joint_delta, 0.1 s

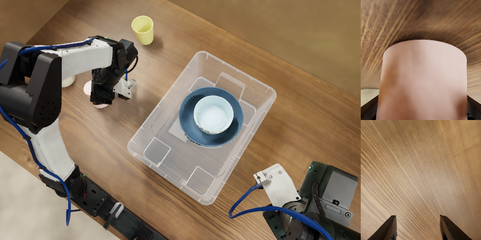R joints 8 76 70 -72 9 -54, 257 -240 203, 22 -13 -97, 84 -48 25, 40. L joints 12 116 71 -60 -32 60, 270 394 45, -32 47 -82, -80 -60 -2, 68. Camera 155 -39 755, 25 19 -95, 55 -83 -2

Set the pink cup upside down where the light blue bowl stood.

R500500500500500500501 L499507499508485499459
